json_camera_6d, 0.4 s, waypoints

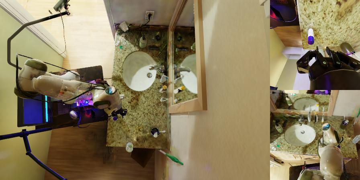R -122 220 1120, 9 64 76, 99 -11 -2, 40. Camera 1311, 0 -19 -98
{"arm": {"position": [-0.122, 0.220, 1.120], "rotation": [-0.067, -0.761, 0.645, 0.994, -0.108, -0.024], "gripper": 0.040}}

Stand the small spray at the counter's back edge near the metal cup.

{"arm": {"position": [-0.176, 0.205, 1.125], "rotation": [-0.062, -0.876, 0.479, 0.998, -0.061, 0.019], "gripper": 0.041}}
